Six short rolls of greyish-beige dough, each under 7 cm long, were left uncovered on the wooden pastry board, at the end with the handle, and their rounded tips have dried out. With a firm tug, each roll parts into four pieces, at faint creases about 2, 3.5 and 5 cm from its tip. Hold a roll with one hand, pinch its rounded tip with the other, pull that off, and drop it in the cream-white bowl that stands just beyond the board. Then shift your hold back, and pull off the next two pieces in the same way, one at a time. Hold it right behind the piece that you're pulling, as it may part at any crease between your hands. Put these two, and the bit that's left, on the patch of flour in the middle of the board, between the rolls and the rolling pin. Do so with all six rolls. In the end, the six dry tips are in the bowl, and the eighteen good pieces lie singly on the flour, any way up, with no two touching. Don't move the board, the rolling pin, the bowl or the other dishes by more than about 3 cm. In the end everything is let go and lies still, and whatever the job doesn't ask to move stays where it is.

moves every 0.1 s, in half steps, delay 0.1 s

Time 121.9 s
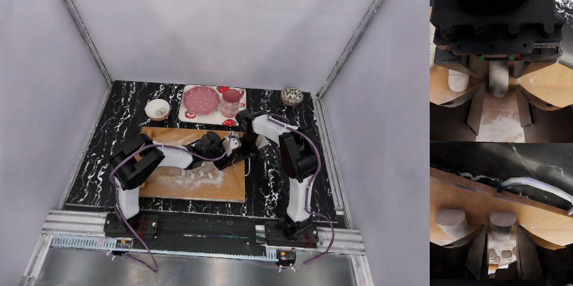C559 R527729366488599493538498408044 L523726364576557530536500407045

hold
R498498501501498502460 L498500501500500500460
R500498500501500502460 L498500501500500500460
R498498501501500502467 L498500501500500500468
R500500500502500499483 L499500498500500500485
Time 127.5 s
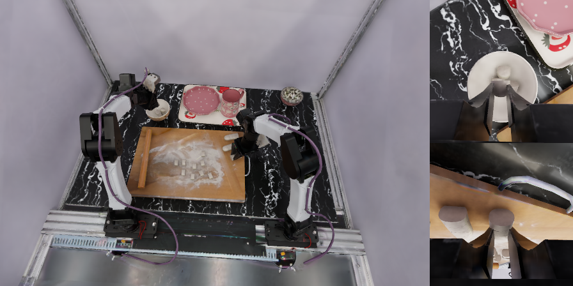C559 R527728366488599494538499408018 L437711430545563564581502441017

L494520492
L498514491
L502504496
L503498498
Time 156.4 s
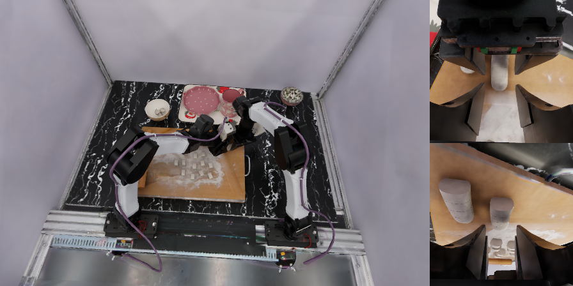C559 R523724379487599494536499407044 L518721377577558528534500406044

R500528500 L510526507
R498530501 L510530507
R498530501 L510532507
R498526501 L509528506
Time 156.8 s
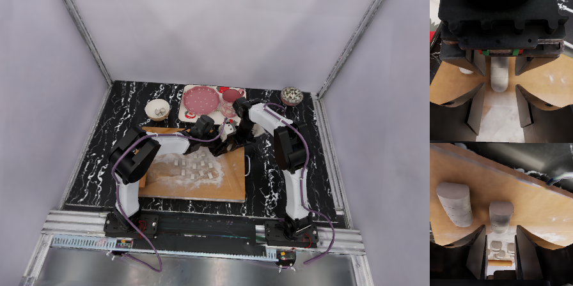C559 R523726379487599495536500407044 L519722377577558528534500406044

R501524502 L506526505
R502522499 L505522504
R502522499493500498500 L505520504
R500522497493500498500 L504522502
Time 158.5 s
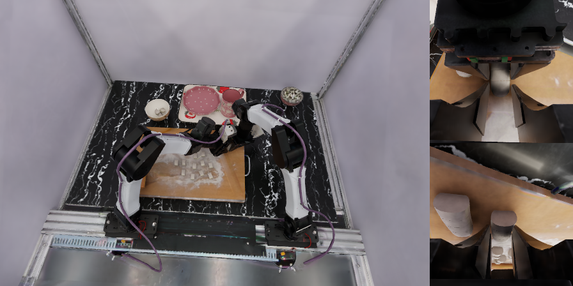C559 R523729380487599493536498407025 L520726378577557528534501406024

R498498501503500500483 L499500498499502498485
R498500501501500502483 L499500498499502498485
R498498501501500502483 L499500498499502498485
R509488506 L478480491
R519476509 L458460484
R524472509 L435450473
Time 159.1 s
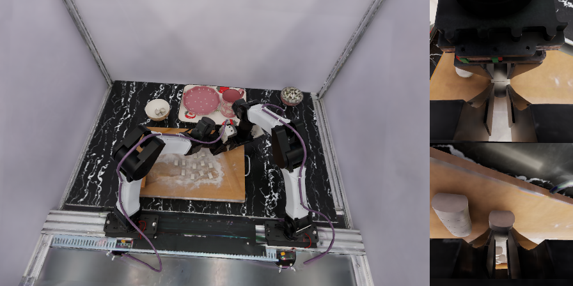C559 R523729379487599492536497407018 L519725377577557527533501406017

R531472515 L415442468
R548482522506502491490 L404442467
R554492522508504487490 L403444470
R531488512506500491490 L409448475
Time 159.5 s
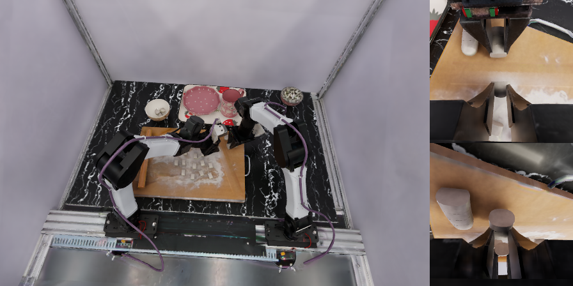C559 R525726380484598491535497407018 L509717373579556527532501405017

R513488501504498495490 L408462490496494505490
R509488498 L404472508493488508490
R509488498 L409476522493486508490
R494488492 L416482534493482508490
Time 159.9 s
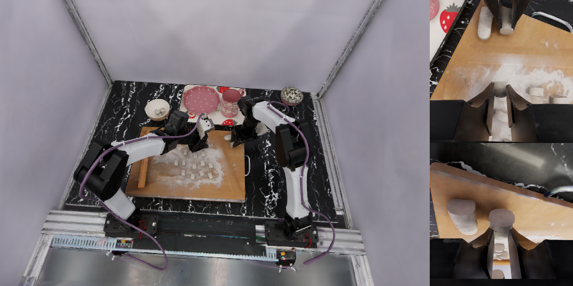C559 R527726382486599492534498406018 L495710375577556530536500407017

R479488488 L424478548495482506490
R468486484 L432468560498480504490
R471486484 L434460569500480503490
R477486489 L432468570498480504490
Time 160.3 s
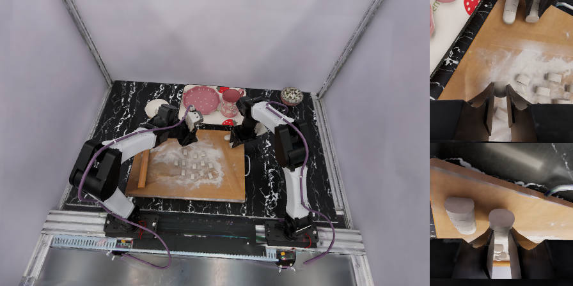C559 R525726380487599492536497407018 L484706383573557537545500411017

R489486496 L431478565496480505490
R496486498 L430486564494480505490
R497486500 L429486562492478506490
R497486500 L432484563494478505490
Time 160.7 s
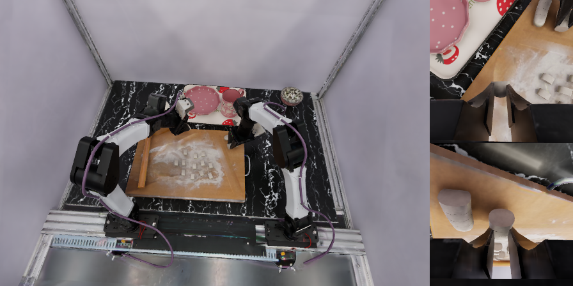C559 R524726380487599492536497407018 L475703394569558544554500416017

R497486500 L430484564494478505490
R496488498 L426488565494478505490
R498494497 L426490565492478506490
L424494566494476505490
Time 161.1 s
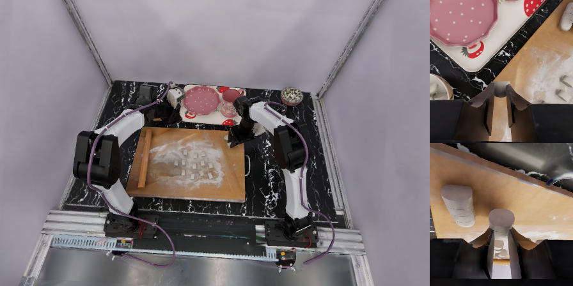C559 R524725380487599493535498406018 L467701403564558550561500421017

R499504496 L424496566494476505490
R500506497 L423500564495476506490
R500506497 L421500568493474508490
R500506497 L419500569493472508490
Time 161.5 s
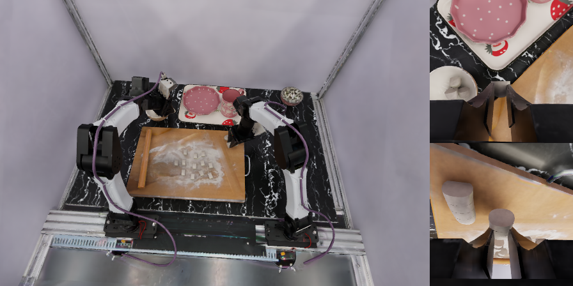C559 R523724380487599494535499406018 L458700414559559555568500427017

R500506497 L418500568493472508490
R500512497 L422518560492476506490
R502518499 L428532551492480506490
R500522500 L440542539491482504490
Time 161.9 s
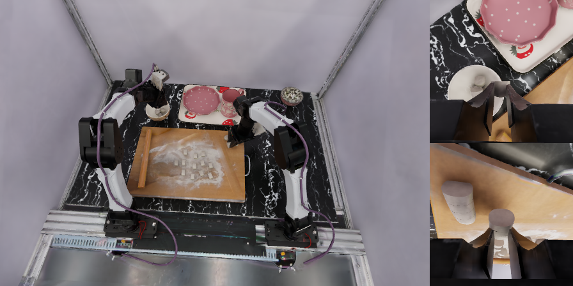C559 R523724380487599494535499406018 L449700424554560559574501433017

R500524500 L448538531494486505490
R500522503 L461530521496488505490
R500524503 L470520517501490504490
R500522503 L476514515504492505490
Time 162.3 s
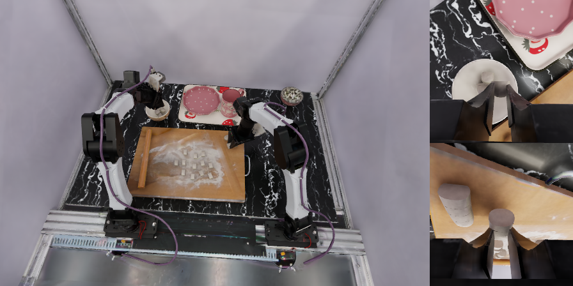C559 R524725380487599493535498406018 L444708427552563558576497435017

R500522503 L478516514504492505490
R500524503 L477524509501492504490
R500524503 L478532504498492504490
R500524503 L477538502496492505490
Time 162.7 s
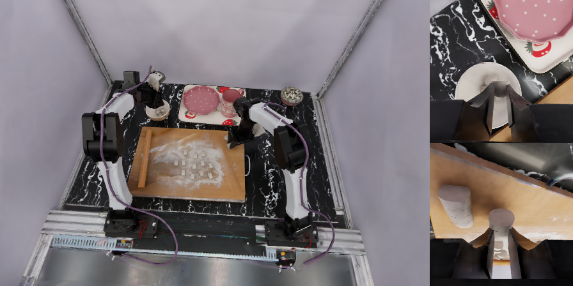C559 R524726380487599494535499406018 L444708429552561560576499435017

R500524500 L477536502498492504490
R500524500 L478526504498492504490
R500524500 L477520502498492504490
R498520501 L478514504498492504490
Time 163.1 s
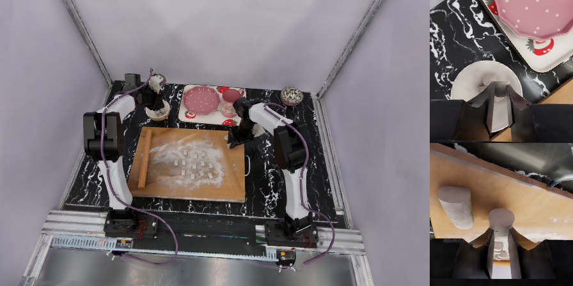C559 R524726380487599494535499406018 L444711429552561560576499435017

R500520500 L477512502498492504490
R500518500 L477512502498492504490
R502518499 L477512502498492504490
R500512497 L478514501498492504490
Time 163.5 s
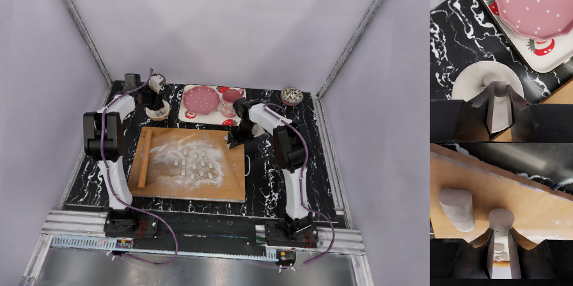C559 R523728380487599494535499406018 L443711429551561560577499436017

R502504499 L486512501497494502490
L494508499
hold
hold
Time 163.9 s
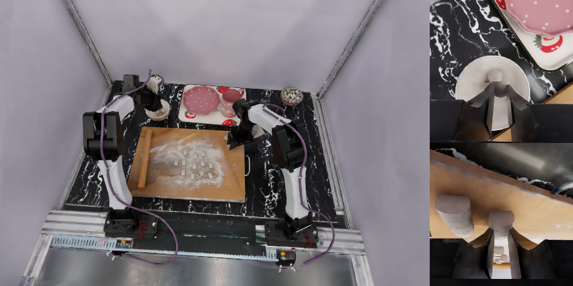C559 R523729380487599493535498406018 L441713429548563561578500438017

hold
L502496499
L502496499
L502496499
L502496499
L503496500
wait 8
R500498500500500500528 L502498499500500500530
R500498500500500500528 L503496500500500500530
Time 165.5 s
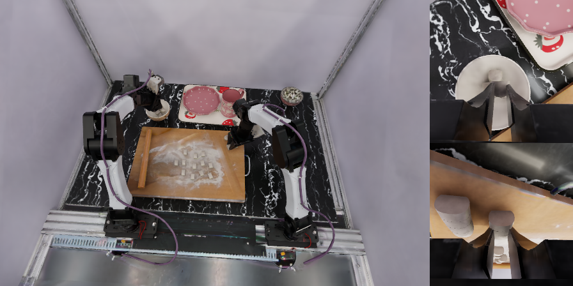C559 R523729380487599493535498406018 L441713429548563561579500438017

R500498500500500500525 L501496502500500500526
hold
L501496502
hold
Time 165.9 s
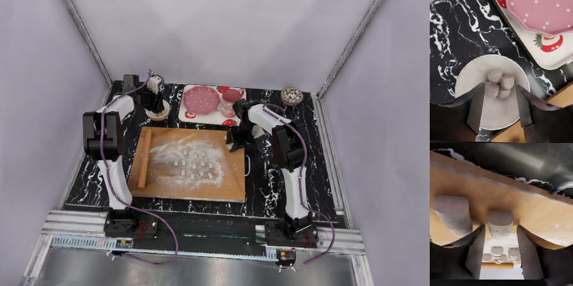C559 R524729380487599493535498406045 L441713429548563561579499438045

hold
R509490506 L507470492
R520482510 L512442486501502502500
R528476514 L517418480
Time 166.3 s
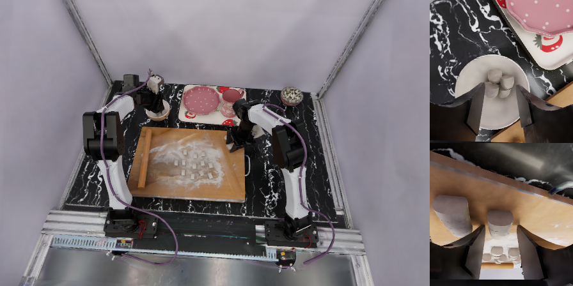C559 R524729379487599492535497406045 L441713429548564560579499438045

R521476515 L534420462506508501500
R516478518 L553432444507512500500
R509482513 L565456430506516498500
R504484512 L571488418502518499500
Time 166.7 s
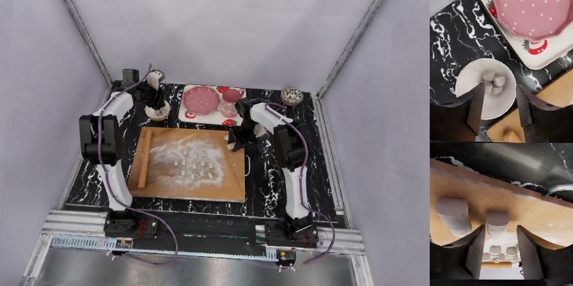C559 R526728380488599491536496407045 L445703425550562560577500436045

R504484512 L570502419499518498500
R504484512 L570504423502518499500
R502486513 L573498431506518498500
R503488510 L575494437509518496500
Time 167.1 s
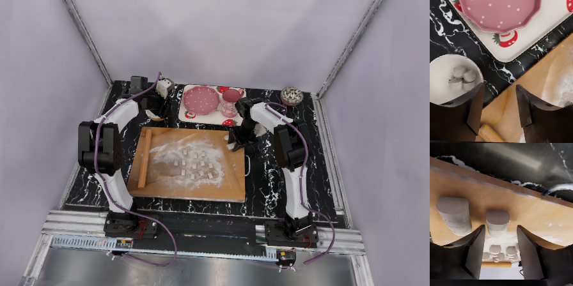C559 R526727380488599491536496407045 L457704411556564552570498429045

R502490506 L577494443511518495500
R500494503 L578502448509518496500
R500494500 L580506451509518496500
R500494500 L582508452509516496500
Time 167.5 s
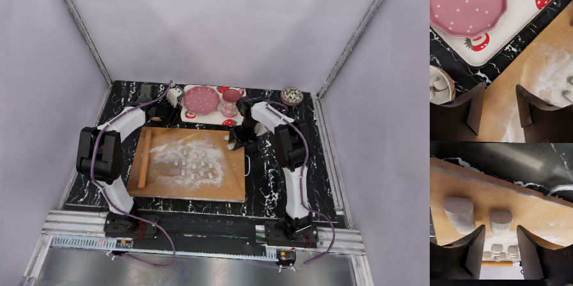C559 R526726381487599492536497407045 L467705403561563548564498423045

R500496500 L582510452509516496500
L578508455509514496500
L575506457510514497500
L574506458510512497500
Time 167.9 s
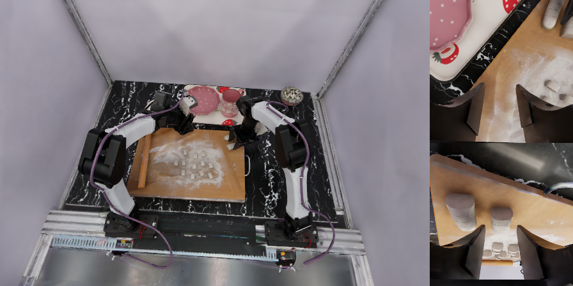C559 R526725381487599493536498407045 L481708395567562542555497417045

R500504500 L575508457510512497500
R500504500 L575508457509512496500
R500504497 L575510457509512496500
R500504500 L574512458509512496500
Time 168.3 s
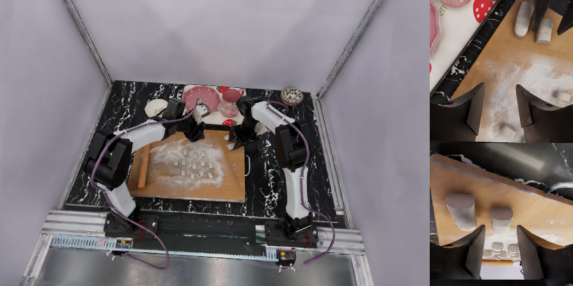C559 R526725381487599493536498407045 L493710387571561536547497412045

R500504500 L572518457508510497500
L575522460506510498500
L578530465504510499500
L576536469503512500500
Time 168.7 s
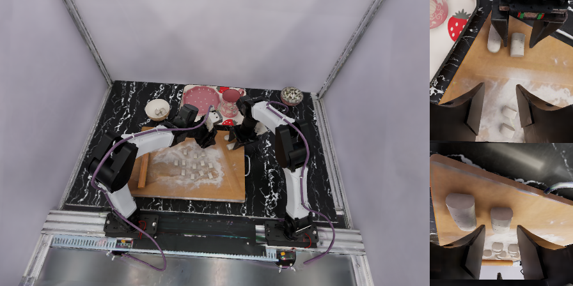C559 R526725381487599493536498407045 L506710380575558531539499408045

L573544488503508500500
L567536510506506498500
L563526528509502496500
L553518528509500496500
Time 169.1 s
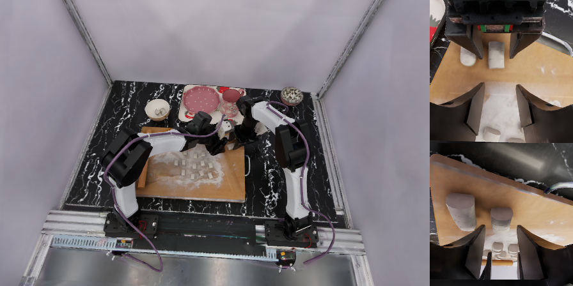C559 R526725381487599493536498407045 L517718376576560524533497406045

L539512523509500496500
R500508500 L529512516509500496500
R500512500 L518514514508500497500
R500514500 L514518512508498497500
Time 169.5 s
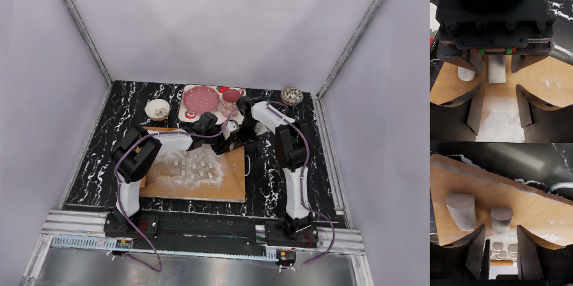C559 R526725381487599493536498407045 L521721377577559525532498405045

R500518500 L512520509506498498500
R500520497 L512520509508498497500
R500524497 L510522507506498498500
R501526494 L508526504
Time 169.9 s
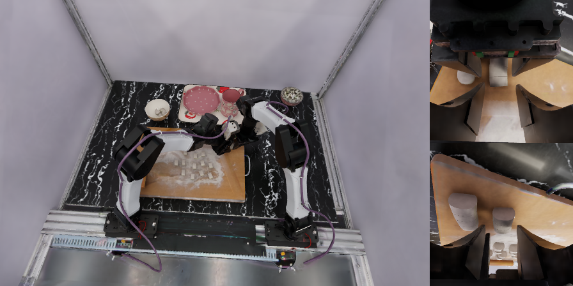C559 R526726382486599494536499407045 L522723379577558525532499405045

R502522496 L507524502
R502522496 L503520500
R501520494 L502514499
R502520493 L502514499
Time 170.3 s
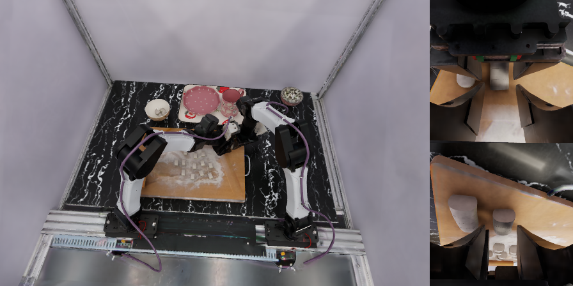C559 R526726382486599495536500407045 L523724379577558526532499405045

R502520493 L502514499
R502520493 L500514497
R502516496 L499514496
R500512497 L496514495
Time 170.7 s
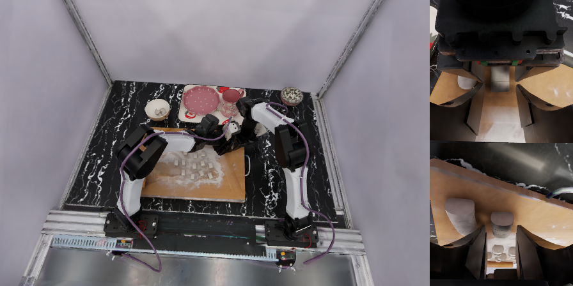C559 R526728381487599494536499407045 L524724379578557527532500405045

R500506500 L496510498
L497506500
hold
hold
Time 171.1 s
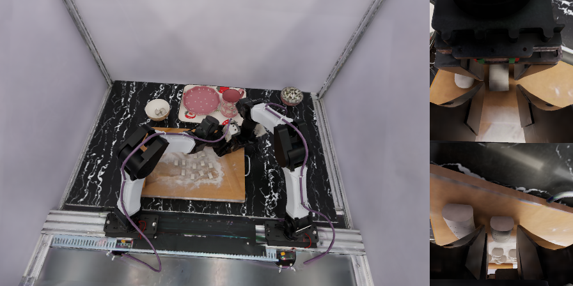C559 R526729381487599493536498407045 L523726379577558527533501406045

hold
R500498500500498500460 L500500500500500500460
R500498500500498500460 L500500500500500500460
R500498500500498500468 L500500500500500500469
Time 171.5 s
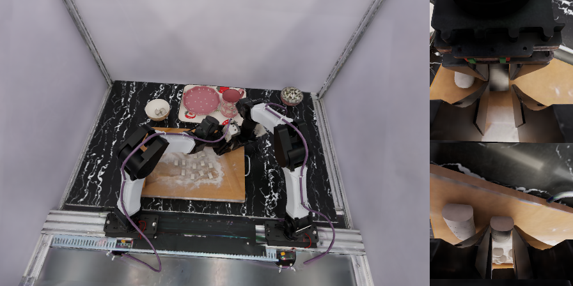C559 R526729381487599493536498407025 L523726379577558528533501406025

R498498501501500502482 L500500497499502498484
R498498501501500502482 L500500497499502498484
R498498501501500502482 L500500497499502498484
R508486504 L480480490
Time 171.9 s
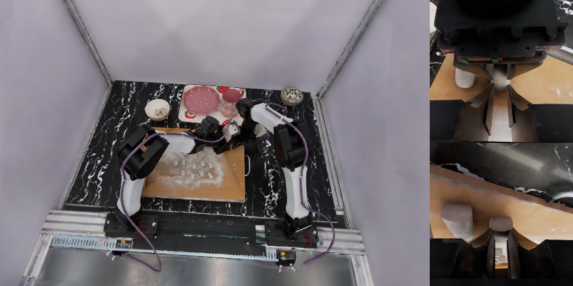C559 R527729381487599493536498407018 L523726379577557528533501406018

R517474510 L458460484
R523472511 L435448473
R530470517 L415438466
R547478527507504492490 L404438467
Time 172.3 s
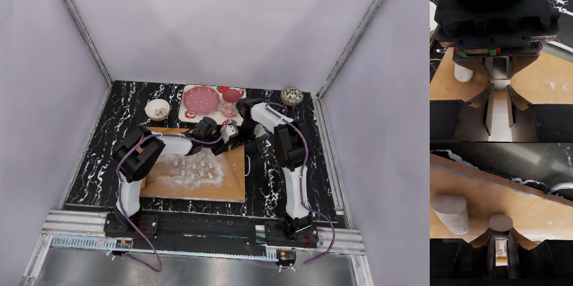C559 R524726379481597488538496408018 L520723377578556528533501405018

R559490533511506482490 L400448472496512505490
R538486524509504488490 L415450483501524502490
R510484510506500495490 L430468499501536502490
R495482504 L433486510498542504490
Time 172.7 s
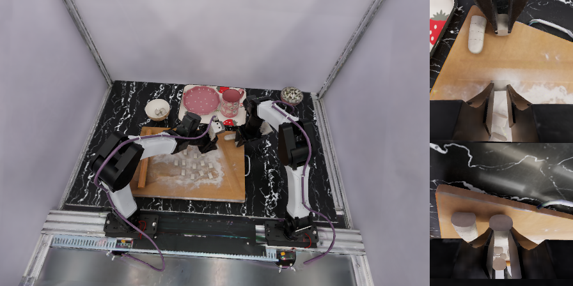C559 R532727383486599491534497406018 L506716375579556525530501405018

R475480496 L443488524498546501490
R456480488 L457484539502550499490
R457490489 L466508528499550498490
R465498493 L472526509497548500490
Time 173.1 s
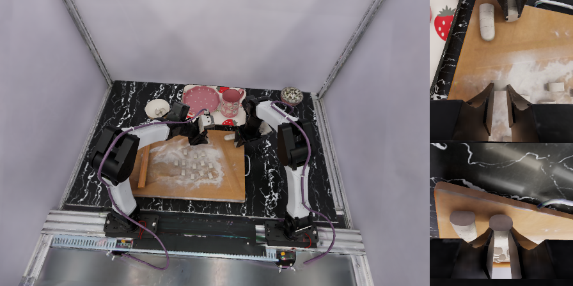C559 R531727382487599491536497407018 L498715382581558513514502401018

R481500501 L480530493496540498490
R492502503 L488524484496530498490
R496504501 L495512486498518494490
R496506498 L498504491500512493490
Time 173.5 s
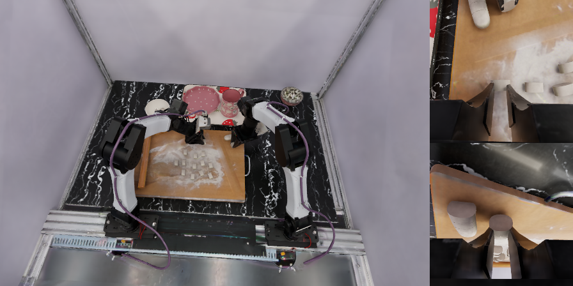C559 R528727382487599493537498407018 L494722383580559499499500400018

R496506498 L499502496500508493490
R496506495 L498508497498506494490
R496506495 L496512498498504494490
R498508494 L496514498498504494490
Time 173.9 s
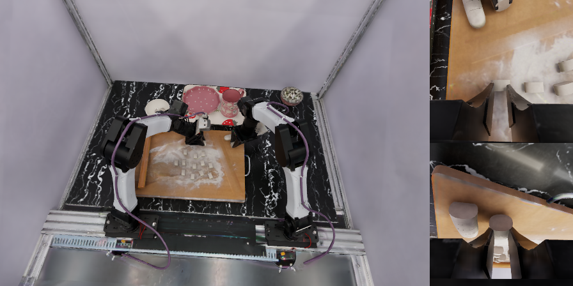C559 R527728382486599494537499407018 L495724383581559497496500400018

R496506495 L495514496
R496506495 L496508498
R498506494 L495502496
R498504494 L495498496
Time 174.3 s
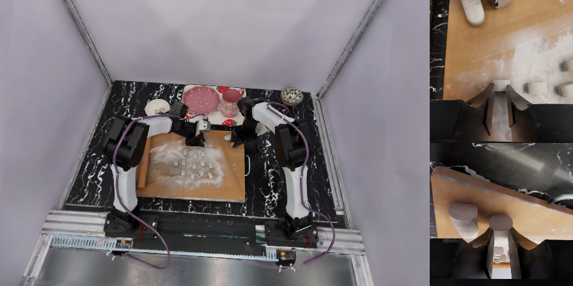C559 R527728382486599494537499407018 L495726383581558497495501400018

R498504494 L495496496
R496500495 L494496495
R496500495 L494498495
R498498497 L495498494
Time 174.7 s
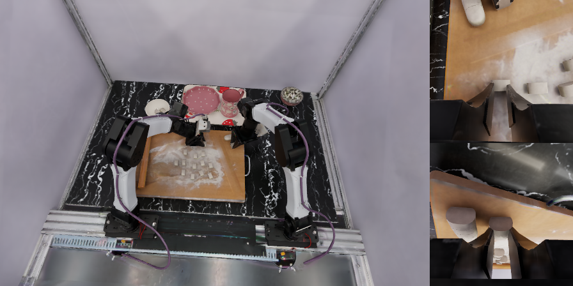C559 R527729382487599494535499406018 L495726383582558497495501400018

R498498497 L497500492
R498496497 L498502491
R498496497 L500502493
R498496497 L498502494
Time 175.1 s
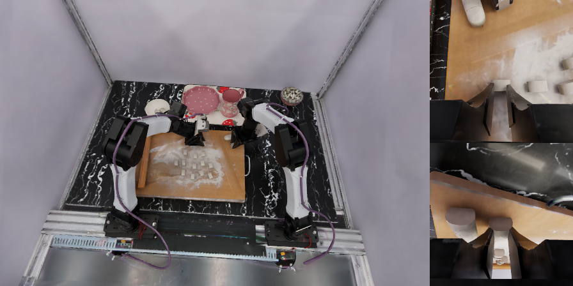C559 R527729382487599494535499406018 L494725383583556496494501400017

R498496497 L499502496
R499496498
hold
hold
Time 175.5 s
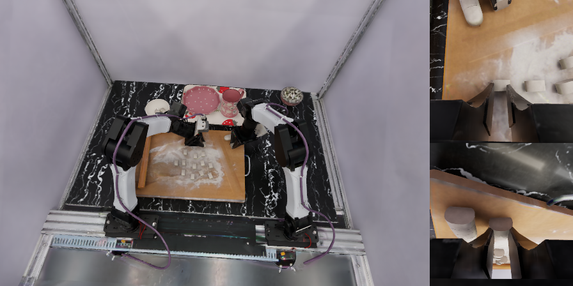C559 R527729382487599493535499406018 L494726382583556495494500400017

hold
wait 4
R500498500500498500527 L500500503501500502524
R500498500500498500527 L500500503501500502524
R500498500500498500525 L500500503501500502521
